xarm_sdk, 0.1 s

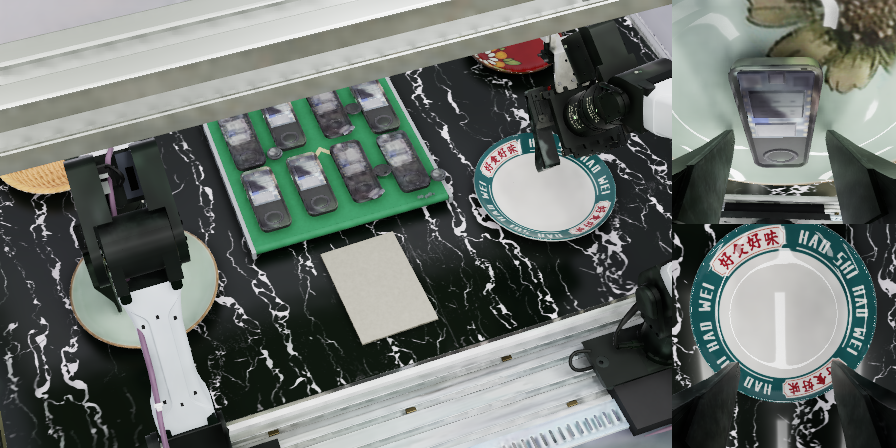R 268 -278 118, 56 0 -83, 1 -100 0, 64. L 301 312 26, -2 0 -100, 8 -100 -1, 68. Camera -522 323 1198, 57 -20 -80, -33 -94 0
right.set_servo_cartesian([267.5, -278.0, 118.5, 179.9, -34.2, 0.5])
right.set_gripper_position(622)
left.set_servo_cartesian([301.2, 312.2, 26.0, -179.7, 0.9, 4.8])
left.set_gripper_position(666)

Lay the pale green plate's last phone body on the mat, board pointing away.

right.set_servo_cartesian([267.6, -278.0, 118.5, 179.9, -34.2, 0.5])
left.set_servo_cartesian([301.3, 312.2, 26.0, -179.7, 0.8, 4.8])
left.set_gripper_position(628)
